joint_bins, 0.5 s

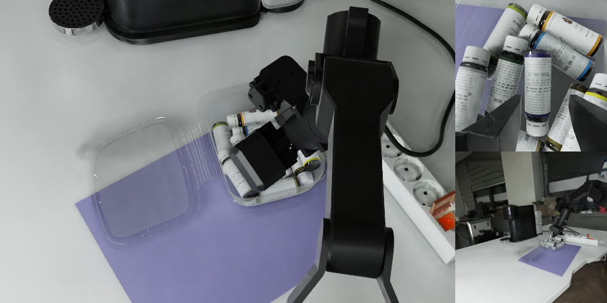R joints -18 147 132 -55 -20 -45, 560 -124 78, 41 23 -88, 50 -87 0, 31. Camera 150 16 749, 51 -9 -85, -17 -99 0

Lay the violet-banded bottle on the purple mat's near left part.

130 132 122 137 130 129 88
